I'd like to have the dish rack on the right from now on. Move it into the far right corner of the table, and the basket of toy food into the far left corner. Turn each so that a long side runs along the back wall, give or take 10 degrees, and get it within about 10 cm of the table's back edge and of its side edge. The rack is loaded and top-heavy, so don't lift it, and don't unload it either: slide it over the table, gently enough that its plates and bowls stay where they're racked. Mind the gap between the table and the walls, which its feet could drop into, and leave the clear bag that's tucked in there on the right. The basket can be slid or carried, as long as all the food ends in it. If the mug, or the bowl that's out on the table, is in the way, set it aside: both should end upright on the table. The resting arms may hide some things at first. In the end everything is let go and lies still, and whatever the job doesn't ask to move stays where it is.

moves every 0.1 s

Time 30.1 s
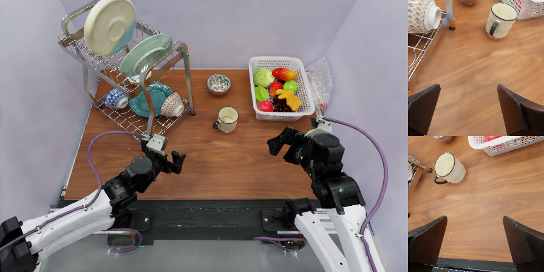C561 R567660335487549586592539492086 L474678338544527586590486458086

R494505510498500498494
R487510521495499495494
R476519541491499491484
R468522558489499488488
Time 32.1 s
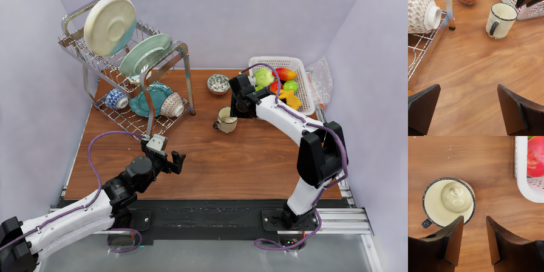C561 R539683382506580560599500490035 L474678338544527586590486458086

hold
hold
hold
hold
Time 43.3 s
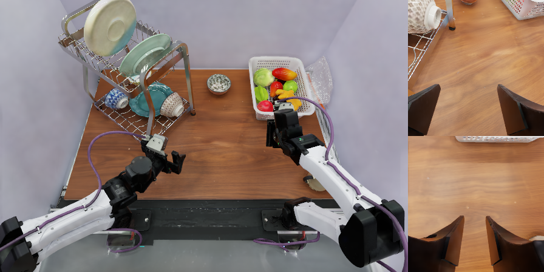C561 R568682355510571569599490496034 L474678338544527586590486458086

R440475572517489495500
R440481572516487494500
R443487574515486494500
R444491576515484493500
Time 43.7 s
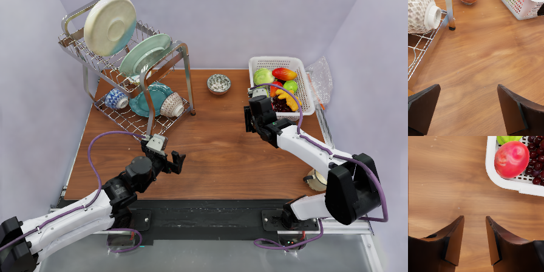C561 R551683374502565576598486510034 L474678338544527586590486458086

R443493578515482494500
R441495577515480494500
R437495576515479495500
R435495575514478495500
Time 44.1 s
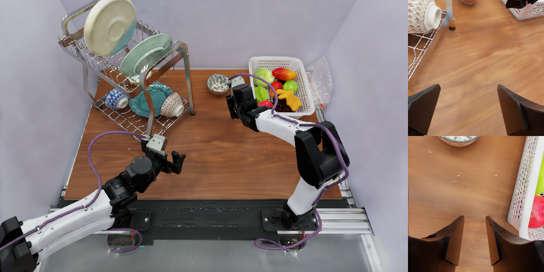C561 R536688395491560580594479526034 L474678338544527586590486458086

R433496574514478495500
R433498573513477494500
R439498564512479494500
R444499556510480494500
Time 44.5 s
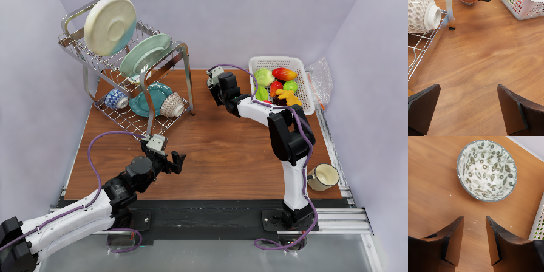C561 R520691417478553582587472541034 L474678338544527586590486458086

R455498541508484495500
R463496532507487496500
R475498516504491496500
R482498507502494497500
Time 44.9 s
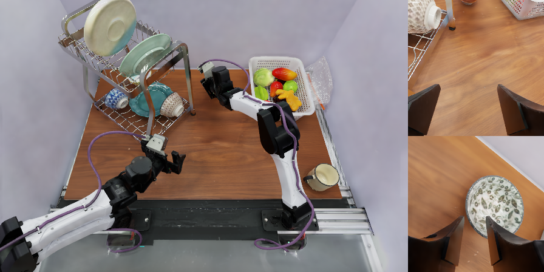C561 R512692427470549582581468549034 L474678338544527586590486458086

R487499501501496497500
R489497500501498498500
R489497501
R489497501
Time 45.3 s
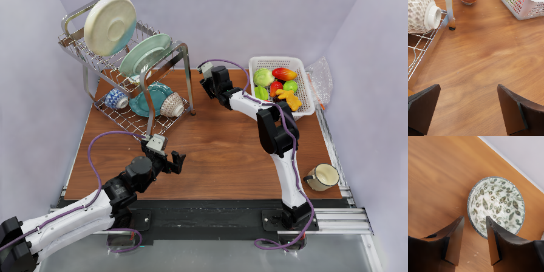C561 R510691427469549581580467550034 L474678338544527586590486458086

R490497501
R495499500
hold
R504502501
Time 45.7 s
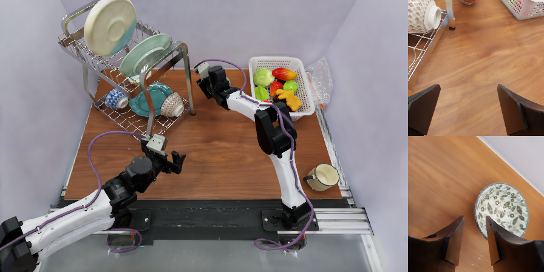C561 R507691427468549581579466552034 L474678338544527586590486458086

R504501502
R504500502
R503500502
R503499501
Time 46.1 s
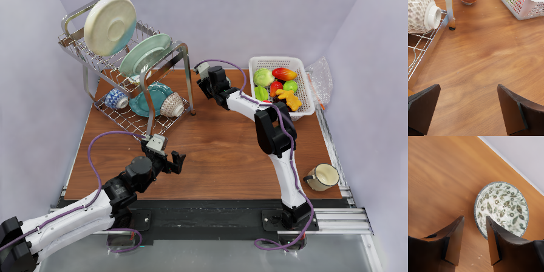C561 R508691427468549581579466551034 L474678338544527586590486458086

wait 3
R498507505
R496514509
R496515510
R496516510
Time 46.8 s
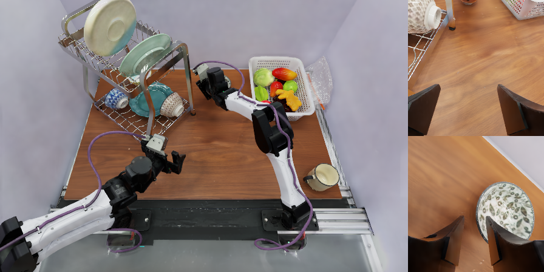C561 R507696428469551580579466552034 L474678338544527586590486458086

R496511509
R495505511502499502500
R496502511503499502500
R497501509503499502500
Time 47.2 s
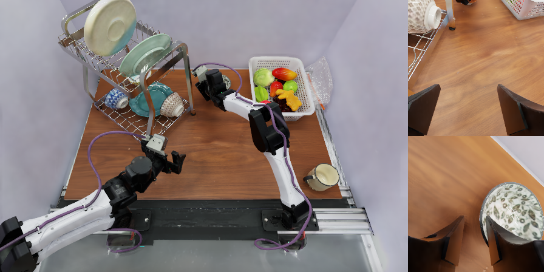C561 R506699430469551580578466552034 L474678338544527586590486458086

R498502508
R498503508
R498505509
R498506508
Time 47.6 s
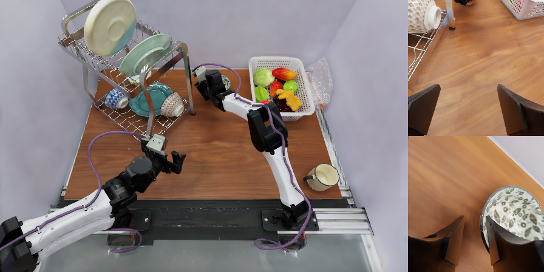C561 R505700432469550581579466551034 L474678338544527586590486458086

R499505506500500501466
R500503504500500501466
R501502503500500501477
R501508499498499501494
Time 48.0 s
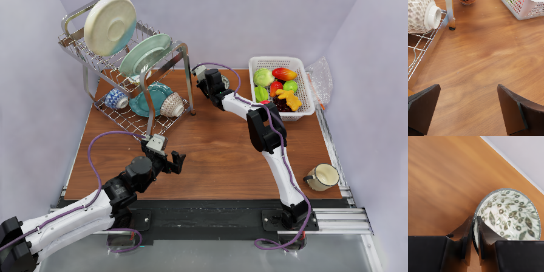C561 R505700433469548582579464550007 L474678338544527586590486458086

R501507499498499501494
R501507499498499501494
R501507499
R501507499
R501507499
R501507499
R501507499
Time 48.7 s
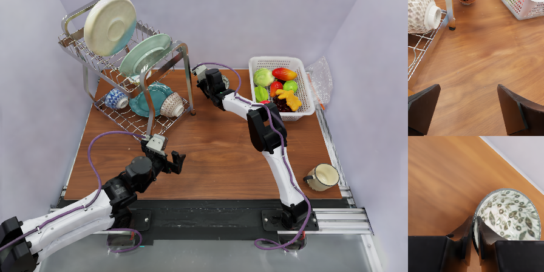C561 R505700434468548582579465551007 L474678338544527586590486458086

R501507499
R501507498
R501507498
R501507498
R501507498
R501507498
R502497494
R503487490
R508475477
R512463464
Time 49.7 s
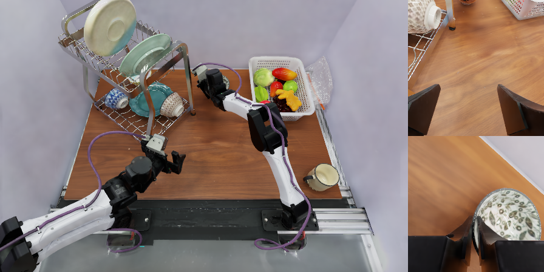C561 R506700432468548581579466552007 L474678338544527586590486458086

R518461445
R519458437
R517457432504501501494
R515456432508501502494
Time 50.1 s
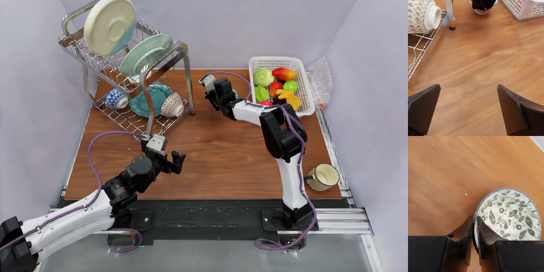C561 R516700411470558576578469555007 L474678338544527586590486458086

R507456432510503503494
R502455433512505504494
R500454435513509504494
R500454437513512504494
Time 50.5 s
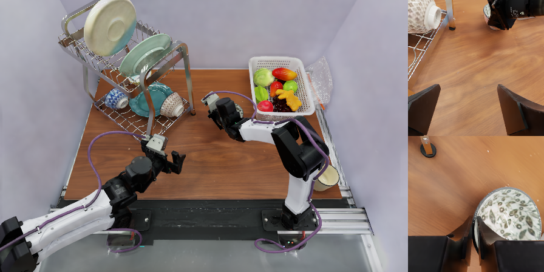C561 R518700386472560575578468554007 L474678338544527586590486458086

R510453443514518504494
R521452448514523505494
R540453457515530504494
R554454462515535503494
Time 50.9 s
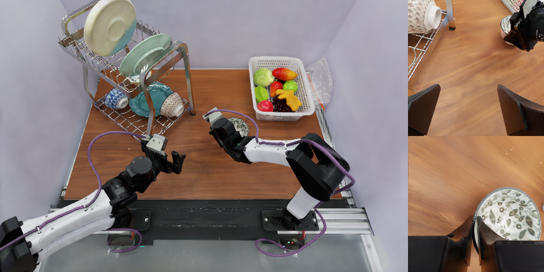C561 R523698366484559579585467542007 L474678338544527586590486458086

R565458472514537502494
R573463477513536501494
R580468488512533500494
R584471495511530499494
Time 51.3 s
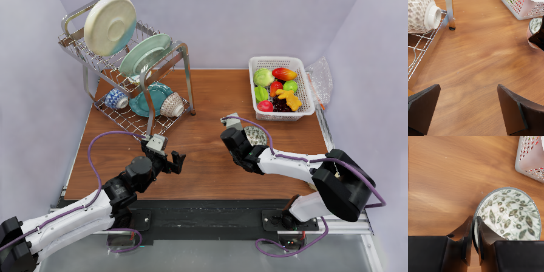C561 R541694358506556583593466516007 L474678338544527586590486458086

R589472505510529499494
R590472509510527498494
R586473510510525497494
R583474509509522496494
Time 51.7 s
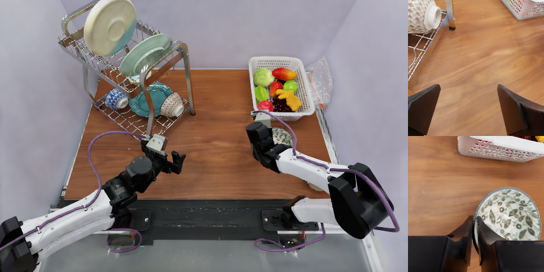C561 R564693359527555579594467491007 L474678338544527586590486458086

R579475510508520496494
R576474511508518496494
R571476513509517496494
R566478513509515495494
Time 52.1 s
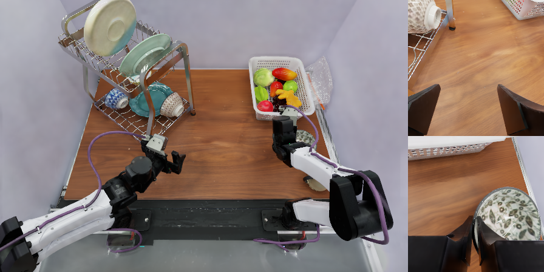C561 R592693360547556568588466466007 L474678338544527586590486458086

R553488513509509495494
R542498513508503494494
R526502513508499494494
R516499514509497494494
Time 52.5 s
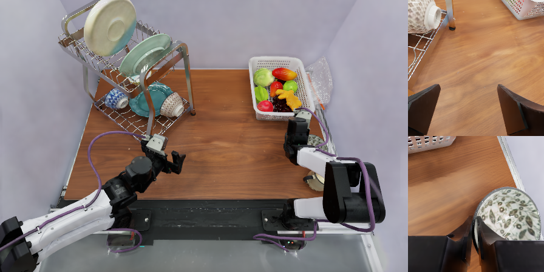C561 R604700359552557563585466460007 L474678338544527586590486458086

R508490517511497494494
R505489514510498495494
R503491508508499495494
R502494505506499496494
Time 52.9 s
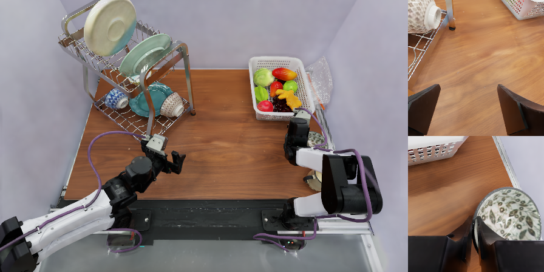C561 R606700363553552568585466460007 L474678338544527586590486458086

R502494502504499497527
R501495500503500498527
R501494499502500498524
R503490500503501497500
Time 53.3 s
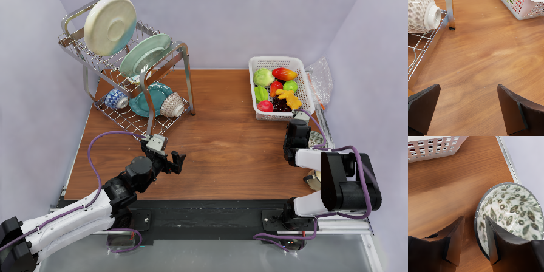C561 R605702363552552568586466461032 L474678338544527586590486458086

R503487502504501497500
R503487502504501497500
R503487502504501497500
R503488502504501497500
R503488502504501497500
R502491501503501498500
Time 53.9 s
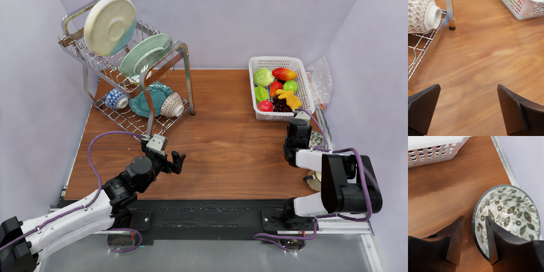C561 R606700363553550569585466460032 L474678338544527586590486458086

R501495501
hold
hold
hold
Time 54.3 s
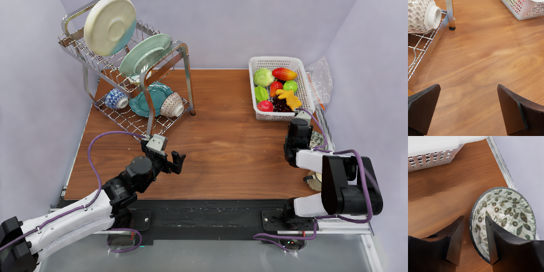C561 R606699363554548569584465458032 L474678338544527586590486458086

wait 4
R498490497 L494497501501501500495
R496479494 L487494501503503500495
R492466494498496499500 L475489502505505501487
R489456496496493499500 L467488501506508502490
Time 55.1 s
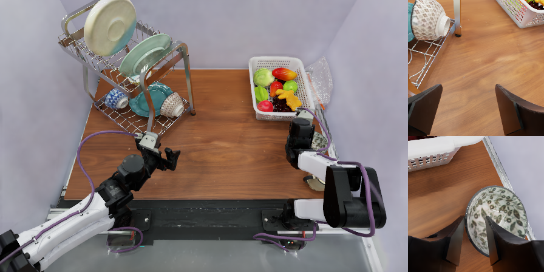C561 R606693361554547570584465459032 L468672340542520588591485460076

R485462504489482496500 L465493498505512505483
R483472508482472495500 L469500495504516507489
R480488510476464493500 L476505493502520508482
R478496511473459493500 L483501491503523507489
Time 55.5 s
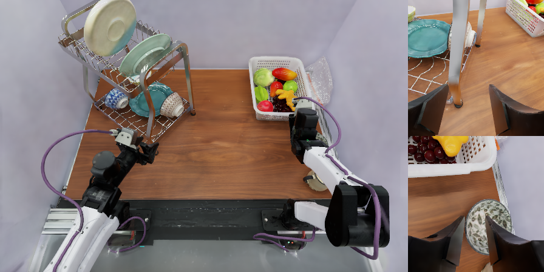C561 R602683364540553575589457482032 L451668344540514590592491461057

R479496513474457493505 L489497494504524504487
R479496515474456493505 L494492498506525502494
R477498515474455493506 L502490505507523500500
R476498513473454493500 L506485511510521499500
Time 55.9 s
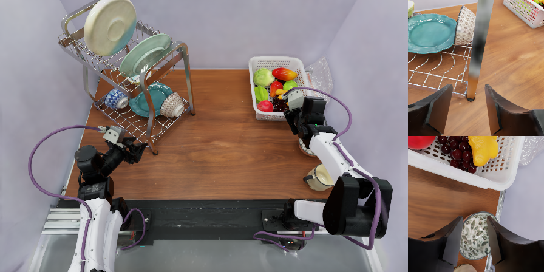C561 R598679370518567572583451525038 L443671345549517585587490452048

R476498511474454494500 L510481511512518500500
R477498510474454495500 L508479511513514501500
R478498507474455495500 L504480507512509501500
R477499505473455495500 L504481504510507502500
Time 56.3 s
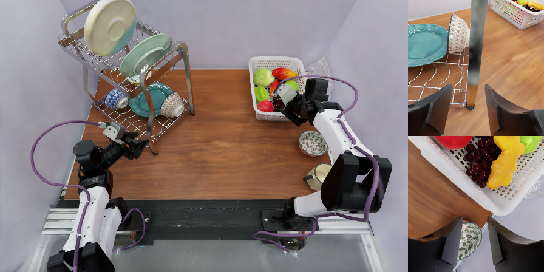C561 R594676377498581559561454565039 L445670348558511580581491442048

R477499502472455495506 L503484502508505502500
R477499500472455496506 L503488500505504501500
R477500496473458497505 L503490500504503501500
R478500492475462498500 L502491500503503501500
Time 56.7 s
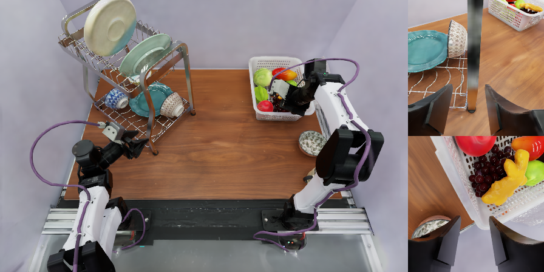C561 R592674384487592538528466590044 L445668348560509580580494440048

R478501487478469499500 L502492500503503501500
R479501485481474501500 L501494501502502501500
R483503483485483503500 L500498500
R486503484488489504500
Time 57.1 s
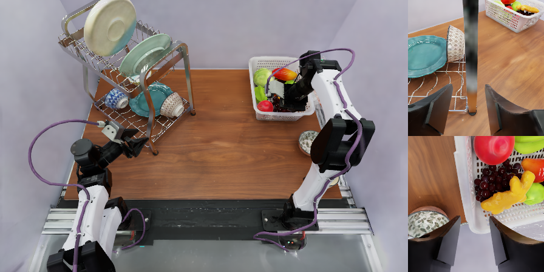C561 R589673384485596523506478597045 L446666348562507578579496438048

R488503485491494505500
R488502489493496505500
R488501492494497505500
R488501493495497505500
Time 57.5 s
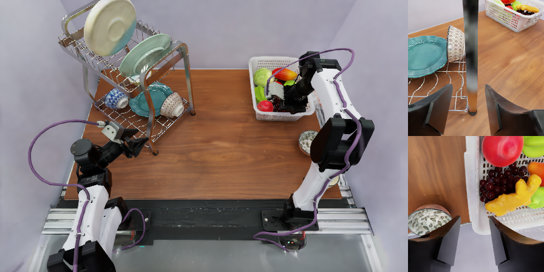C561 R589673382484597519504481598045 L446666348562507578579497438048

R490501494496498505500
R493502493497499504500
R496501496498500502500
R499500498
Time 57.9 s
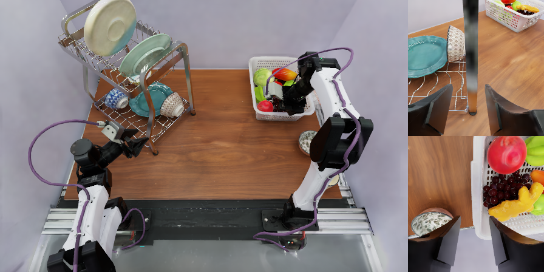C561 R586674381480597516503484599045 L446666348562507578579497438048

hold
hold
hold
hold
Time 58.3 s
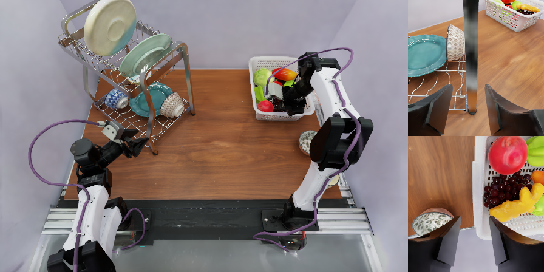C561 R586674380479597515503485599045 L446666348562508578579496438048

hold
hold
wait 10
L508501509
L514501516
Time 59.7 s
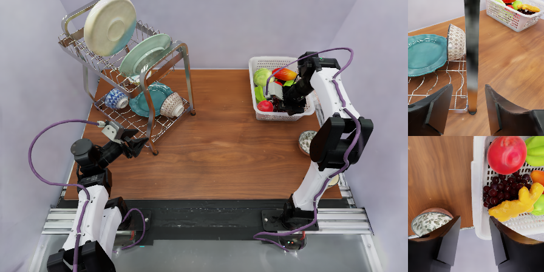C561 R586674381480597516503484599045 L446667349561508578579496439048

L519501520
L513497517
L508491517505497499500
L506489516506497499500
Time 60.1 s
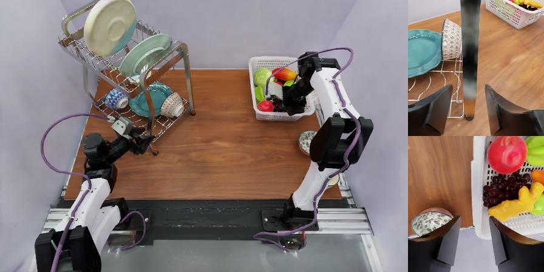C561 R587674381480597516503484599045 L451670353562512578579494439048

L509488515506498499500
L510490513504499499500
L508490512504499499500
L506489510504499499500
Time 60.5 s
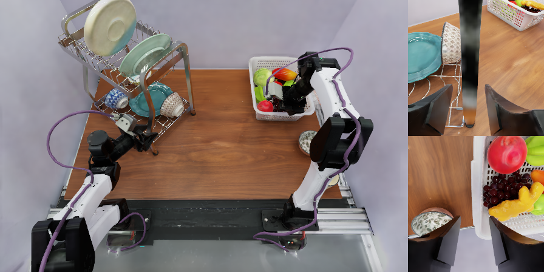C561 R587674381480597516503484599045 L453671356561512578579494439048

L507489510505500499500
L508491510504500499500
L508491509504500499500
L506490507504500499494
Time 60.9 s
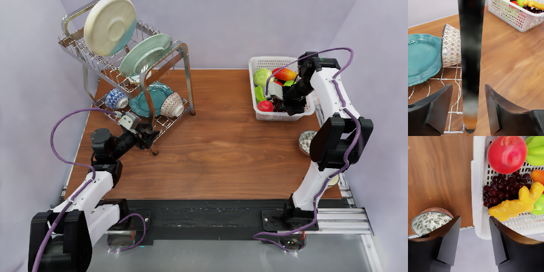C561 R587674381480597516503484599045 L454671358560512579580494440047

L504489505504500499494
L504489504504501498488
L504491503504501498488
L505491502504501498488
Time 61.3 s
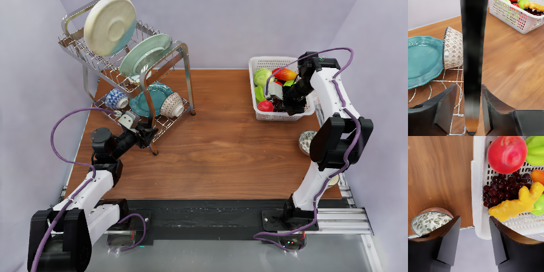C561 R587674381480597516503484599045 L454670359560511579580495440033

L504492501503501499488
L503494500502501499488
L501497500501500500488
L499497501501500500488
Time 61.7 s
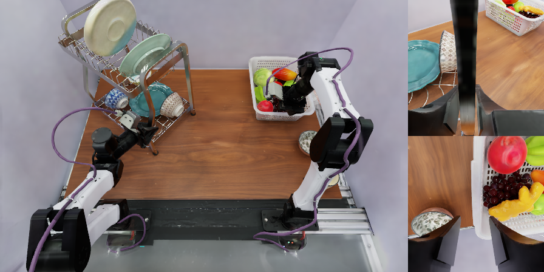C561 R587674381480597516503484599045 L456669359562509578579495438019

L498498502501499500489
L497498502501499500490
L499498501501499500494
L499498501501499500494
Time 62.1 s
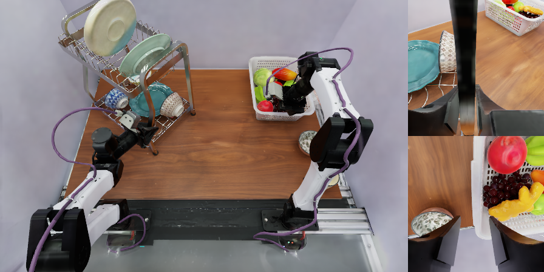C561 R587674381480597516503484599045 L456669359562509578578494438019

L499498501501500500494
L498498501501499500504
L499498501
L499498501
L499498501
L499498501
L499498501
L499498501
L499498501
L499498501
L499498501
L499498501
L499498501
L499498501
L499498501
L499498501
L499498501
L499498501
L503498499501502500500
L506498497500503499500
L508497496500505499500
L511497494501506499500
L513496494501507499500
L515496494501507498500
L519495496501506498500
L523494497501506498500
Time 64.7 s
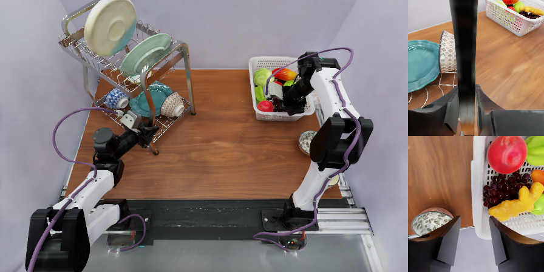C561 R587674381480597516503484599045 L457669359561509579579494439019

L528493500501504498500
L532492502502503498500
L537491505502502498500
L539490508502501498500
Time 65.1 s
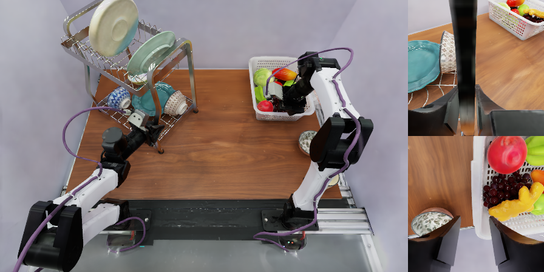C561 R587674381480597516503484599045 L462669361557509582582495443019

L540490509502500497500
L540489510502499497500
L539489511503499497500
L539488512503499497500
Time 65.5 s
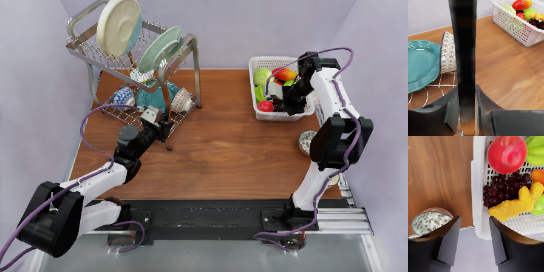C561 R587674381480597516503484599045 L471669366551509586586495450019

L538488513503499497500
L538488514503498497500
L538488515503498496500
L538487515503498496500
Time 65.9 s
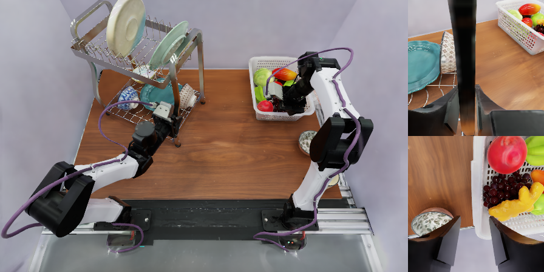C561 R587674381480597516503484599045 L479669371544509590590495457019

L537487516503498496500
L536487516503498496500
L536488517503497496500
L536488518503497496500
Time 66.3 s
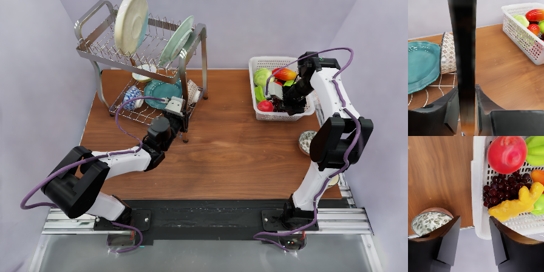C561 R587674381480597516503484599045 L486668377536509593593495464019

L535488518503497496500
L534488518503497496500
L533488519503497496500
L533488520502497497500
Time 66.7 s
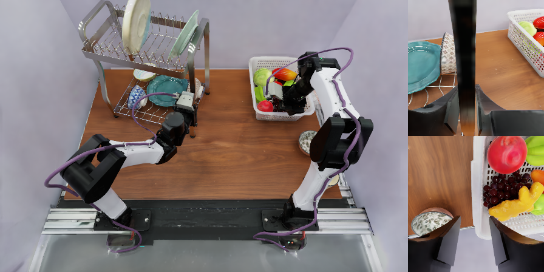C561 R587674381480597516503484599045 L493668383528508596596495473019

L532489520502497497500
L532489520502497497500
L531490521502497497500
L530490521502497497500
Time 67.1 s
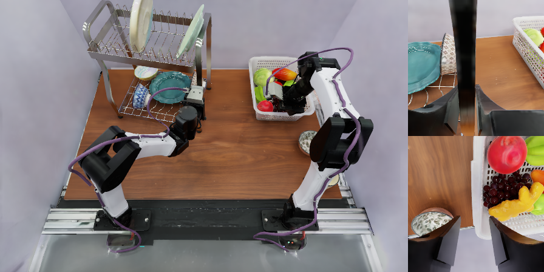C561 R587674381480597516503484599045 L498668389520507598598495480019

L530490522501497497500
L529491522501497497500
L528491523501497498500
L527492523501497498500
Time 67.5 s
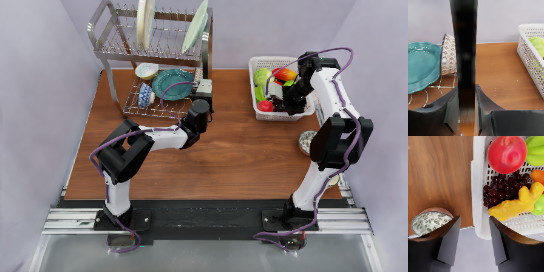C561 R587674381480597516503484599045 L504668398511506599599494489019

L525492522501498498500
L523493520500499498500
L520493513
L519493510500502498500
